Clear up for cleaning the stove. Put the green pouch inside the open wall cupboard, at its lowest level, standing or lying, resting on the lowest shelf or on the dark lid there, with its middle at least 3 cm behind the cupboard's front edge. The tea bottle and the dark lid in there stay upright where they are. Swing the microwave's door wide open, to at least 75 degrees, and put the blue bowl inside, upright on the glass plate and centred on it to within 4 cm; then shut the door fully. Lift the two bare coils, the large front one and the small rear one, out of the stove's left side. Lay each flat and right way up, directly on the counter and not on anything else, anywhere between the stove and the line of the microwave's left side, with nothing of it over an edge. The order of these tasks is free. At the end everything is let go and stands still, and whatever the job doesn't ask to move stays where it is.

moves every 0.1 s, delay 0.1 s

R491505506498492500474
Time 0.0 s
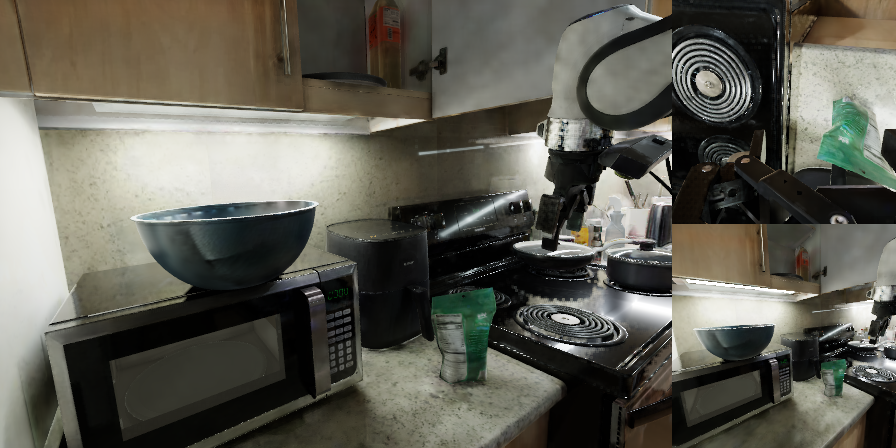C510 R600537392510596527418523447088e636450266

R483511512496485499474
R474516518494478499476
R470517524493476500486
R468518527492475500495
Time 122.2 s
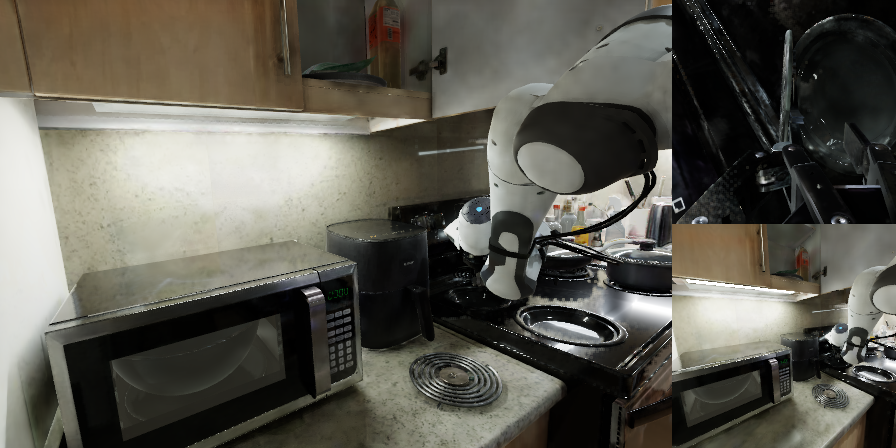C510 R601579479531563571479577440045e574486339

R510503502502502501500
R509504502502502501500
R509504502502502502500
R509504501502502502500
R509504501502502502500
R509505501502502502500
R509505501502502502500
R511498509502502501500
R512492516503501501500
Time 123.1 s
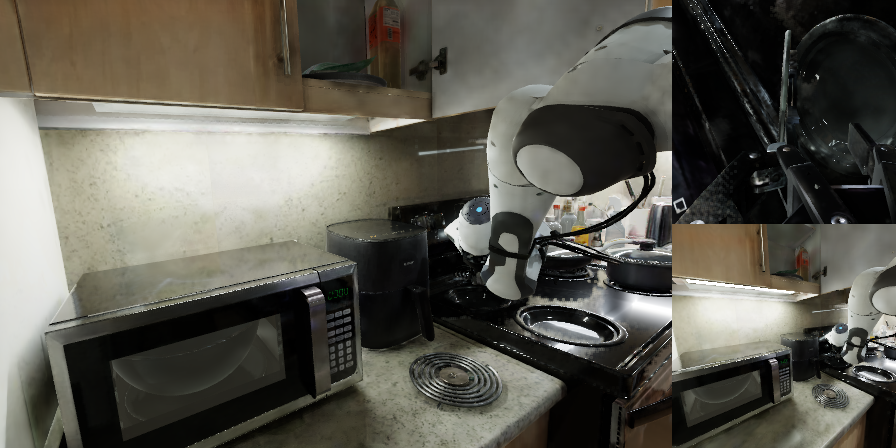C510 R601578480531563572479578441044e574486340

R515488524502501501500
R517487527
R517490528
R515495527497501502500
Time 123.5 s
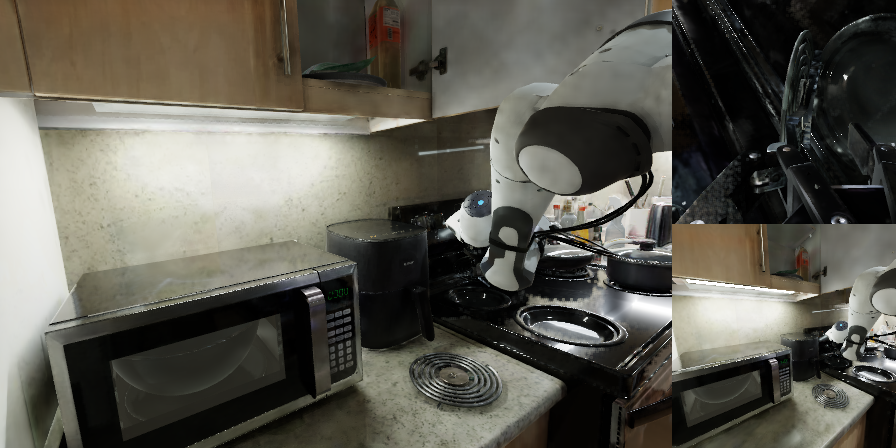C510 R605571488531560574480580444044e578486343

R510503516496501502500
R508507512496501502500
R505510508496501502500
R503511505495501502500
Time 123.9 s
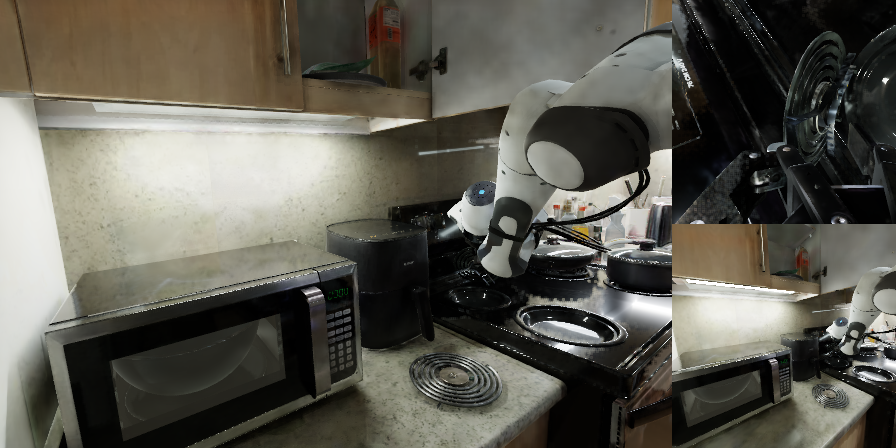C510 R609567496531559574479580444044e584486347

R500508500496500502500
R496504495497500502500
R493500492497500502500
R491496491
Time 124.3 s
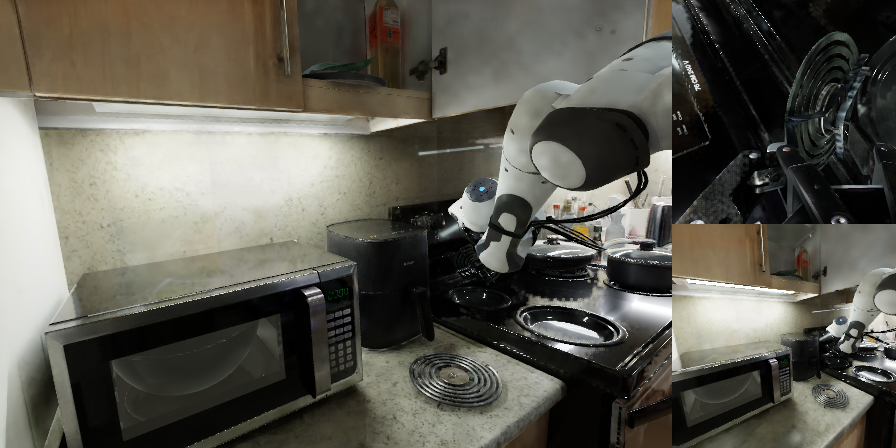C510 R610566499531560574478580444044e586487349

R491496490
R492496490
R493496491
R494496491
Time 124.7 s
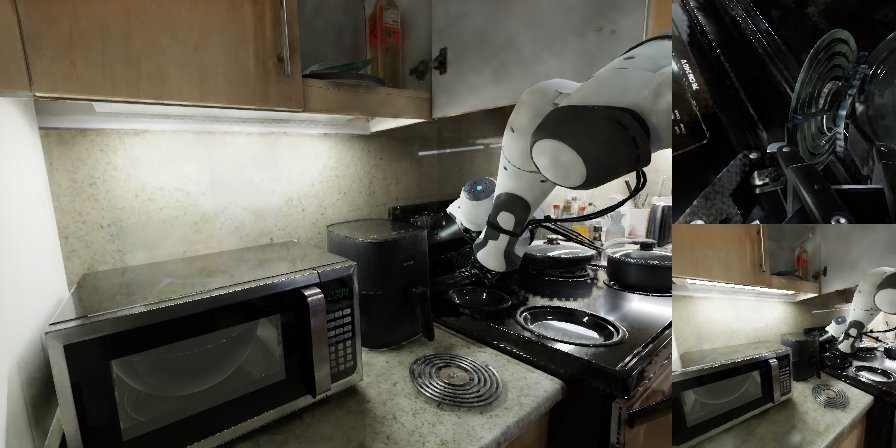C510 R609566499531561573478580444044e586486349

R495495491
R496495492
R498496492
R500497494
